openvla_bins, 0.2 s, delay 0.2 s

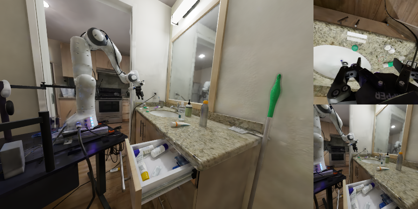R -197 -61 1092, 18 94 29, -60 -13 79, 87. Camera 232, 5 -99 -13

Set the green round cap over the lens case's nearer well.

132 129 130 128 129 127 253
